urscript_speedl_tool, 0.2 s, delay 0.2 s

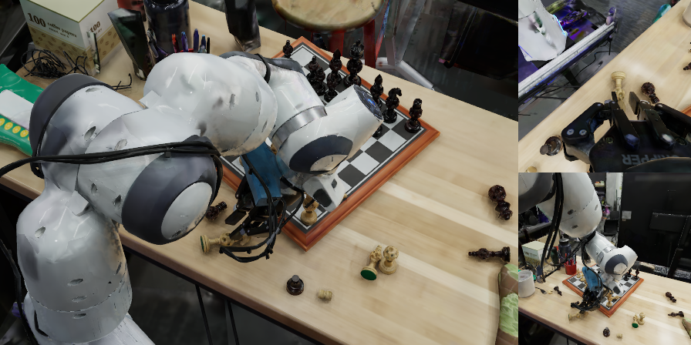R -57 1112 694, -62 77 -17, -27 0 96, 28. Camera 1156, -1 81 59, 100 1 0

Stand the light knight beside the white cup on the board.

speedl(in_tool([-0.003, -0.001, 0.024, 0.00, 0.01, -0.01]), a=5)
rq_move(132)
